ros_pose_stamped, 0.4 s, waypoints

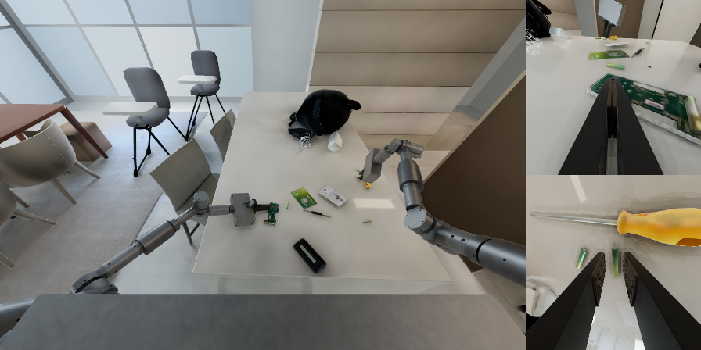R 773 -538 27, 35 -7 -94, -87 34 -35, 19. L 574 -14 18, 26 -93 -28, -96 -27 1, 0. Base. Camera 84 1 718, 71 0 -70, 0 -100 0
right_pose: {position: {x: 0.7732, y: -0.5383, z: 0.0269}, orientation: {x: -0.560, y: 0.809, z: -0.127, w: 0.126}}
right_gripper: {position: 0.0194}
left_pose: {position: {x: 0.5744, y: -0.0141, z: 0.0180}, orientation: {x: 0.638, y: -0.480, z: 0.479, w: 0.365}}
left_gripper: {position: 0.0000}
base: {forward: 0.0000, left: 0.0000, turn_left: 0.000}

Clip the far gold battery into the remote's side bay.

right_pose: {position: {x: 0.7734, y: -0.5388, z: 0.0468}, orientation: {x: -0.560, y: 0.809, z: -0.127, w: 0.126}}
right_gripper: {position: 0.0181}
left_pose: {position: {x: 0.5742, y: -0.0144, z: 0.0180}, orientation: {x: 0.639, y: -0.480, z: 0.478, w: 0.364}}
